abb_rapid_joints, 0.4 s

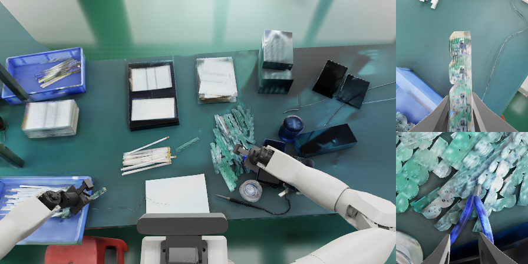R joints -66 -63 97 102 -43 -45 14, 561 -275 94, 32 14 -94, 85 -48 22, 29. L joints 38 96 -78 -113 50 18 23, 383 430 121, 30 -38 -88, -79 -62 0, 22. Camera 32 -32 1368, 47 0 -88, -1 -100 0
T_ROB_R: MoveAbsJ [-66.4,-62.7,96.8,101.8,-42.6,-45.0,14.4], vmax, fine, tool0;
T_ROB_R: g_MoveTo 29.0;
T_ROB_L: MoveAbsJ [37.9,95.7,-78.4,-113.4,49.8,17.6,23.1], vmax, fine, tool0;
T_ROB_L: g_MoveTo 21.9;

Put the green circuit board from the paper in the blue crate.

T_ROB_R: MoveAbsJ [-67.1,-63.5,97.6,101.4,-32.3,-41.7,20.2], vmax, fine, tool0;
T_ROB_R: g_MoveTo 30.0;
T_ROB_L: MoveAbsJ [33.6,99.4,-77.0,-112.4,64.0,17.2,12.5], vmax, fine, tool0;
T_ROB_L: g_MoveTo 15.8;
